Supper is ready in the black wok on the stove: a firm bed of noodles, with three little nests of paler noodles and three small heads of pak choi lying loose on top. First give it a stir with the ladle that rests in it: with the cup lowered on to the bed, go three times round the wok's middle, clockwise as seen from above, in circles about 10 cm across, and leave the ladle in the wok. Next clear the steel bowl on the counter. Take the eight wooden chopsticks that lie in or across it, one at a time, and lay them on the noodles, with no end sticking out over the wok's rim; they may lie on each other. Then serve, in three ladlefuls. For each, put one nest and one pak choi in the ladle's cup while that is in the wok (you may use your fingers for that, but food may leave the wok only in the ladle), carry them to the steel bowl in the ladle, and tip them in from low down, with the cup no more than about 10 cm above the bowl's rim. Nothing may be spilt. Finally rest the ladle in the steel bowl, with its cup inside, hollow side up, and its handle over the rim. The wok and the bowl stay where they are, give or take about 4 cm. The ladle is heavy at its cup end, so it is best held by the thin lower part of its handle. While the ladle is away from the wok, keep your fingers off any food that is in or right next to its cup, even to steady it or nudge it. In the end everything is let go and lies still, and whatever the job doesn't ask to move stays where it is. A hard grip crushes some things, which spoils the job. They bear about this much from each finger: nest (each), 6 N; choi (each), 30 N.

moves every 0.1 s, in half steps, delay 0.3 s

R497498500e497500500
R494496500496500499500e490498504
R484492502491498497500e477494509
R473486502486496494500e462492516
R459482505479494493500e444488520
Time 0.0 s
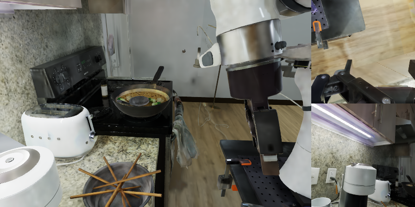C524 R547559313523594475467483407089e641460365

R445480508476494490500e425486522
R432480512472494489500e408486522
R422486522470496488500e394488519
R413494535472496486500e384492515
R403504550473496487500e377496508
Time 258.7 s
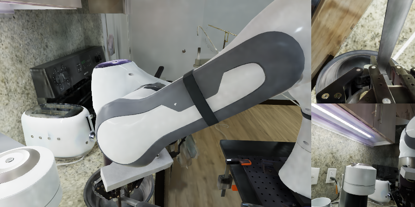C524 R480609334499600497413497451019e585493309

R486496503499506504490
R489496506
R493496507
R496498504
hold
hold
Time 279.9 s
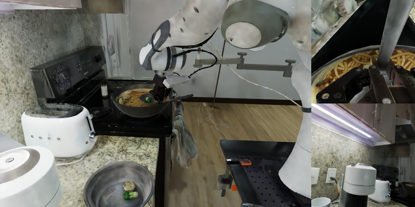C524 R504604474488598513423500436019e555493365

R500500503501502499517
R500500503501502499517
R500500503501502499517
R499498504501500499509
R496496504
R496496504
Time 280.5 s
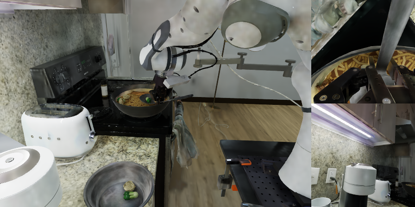C524 R505605473488598513423500436036e555493365

R496496504
R494496503
R496496501
R497496503
hold
R492454506500506500500
R483410511501510501500
R462410524500518506500
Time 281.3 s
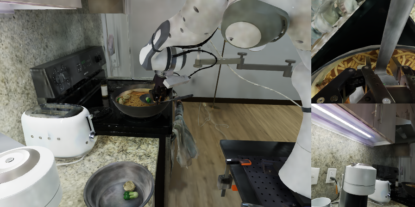C524 R504604474488598514424500436036e555492365

R442428533499522510500
R456464522496516507500
R455488531496518507500
R449500546497520509500
R435506557499524510500
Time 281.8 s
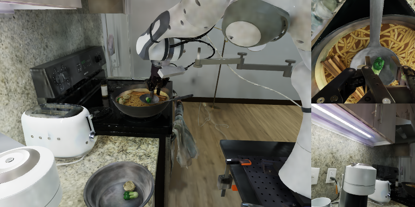C524 R497591479485597518418498442036e555492365

R424510563499524513500
R418512566499524516500
R417514564497524517500
R416516566497524517500
R414516567497526517500
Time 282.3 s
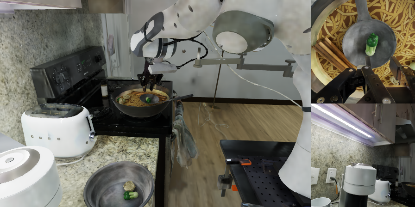C524 R487589489481596522412493454036e552498371

R414516567497524517500
R413518566496524518500
R417520561496522518500
R425518556496520516500
R434518547496516513500
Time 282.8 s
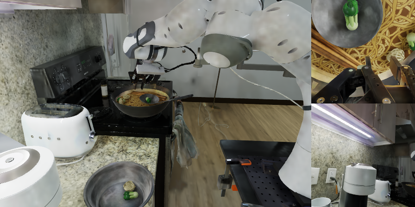C524 R473591500475593526407484468036e548508381

R451514533496510510500
R456512524496508510484
R462510519494508509484
R465506516494506509487
R468506516494506509500
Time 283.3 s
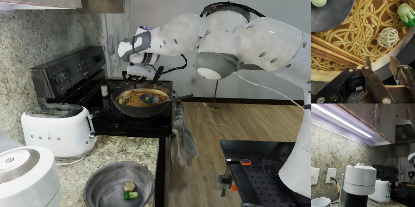C524 R464593509471591529405478477033e547517391

R472506514494506509500
R475508512494504506500
R475508512494504506500
R475508509494504506500
R480506506494502506500
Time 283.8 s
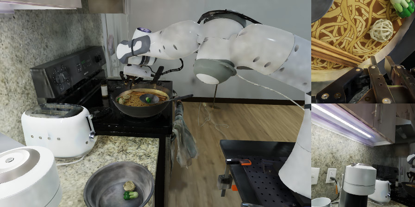C524 R460594512469590531405475481020e547522395

R486504500493502504500
R490504499493500504500
R490502496493500504500
R491502494494500503500
R494502494494500503500
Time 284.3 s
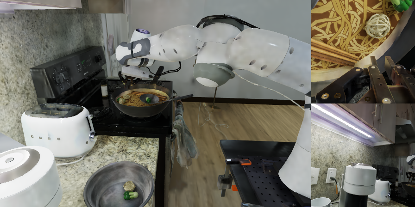C524 R458594514469590532405473482020e548524397

R496502496
R497502497
hold
hold
hold
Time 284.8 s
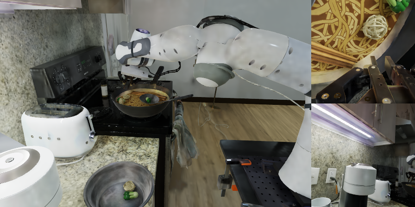C524 R457595513468590530406472483020e548525398

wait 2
R500504500
R499508501
R497518503
R494528503
R493536504499500499500
R492540509
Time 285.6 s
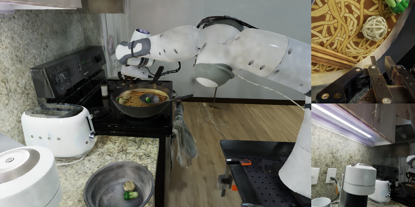C524 R457595513468590529406472483020e548525399

R490540510
R490540510
R492530509
R490520507
R493510499500498497500
